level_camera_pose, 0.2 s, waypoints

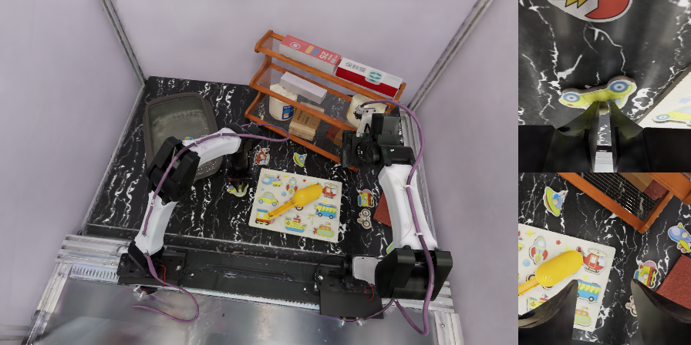R 286 762 467, -7 77 64, 100 2 9, 53. L -63 955 461, -2 100 -5, 100 2 1, 12. Camera 975, 1 88 48, 100 -1 0
R572690367493577564600502509053 L484739365498600495600502501012

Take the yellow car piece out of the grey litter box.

R572690367493577564600502508052 L484739365498600493600502501000
